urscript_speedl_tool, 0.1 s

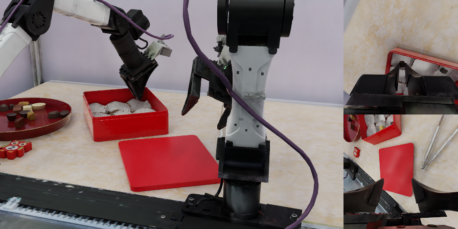R 70 322 940, -47 68 57, 88 44 19, 86. L -98 375 1295, 39 86 34, 49 11 -86, 17. Camera 435, 0 32 95, 100 0 0

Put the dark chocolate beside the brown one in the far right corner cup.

speedl(in_tool([0.000, 0.000, 0.000, 0.00, 0.00, 0.00]), a=5) # right
rq_move(10) # right
speedl(in_tool([-0.035, 0.011, 0.059, 0.00, 0.00, 0.00]), a=5) # left
rq_move(248) # left
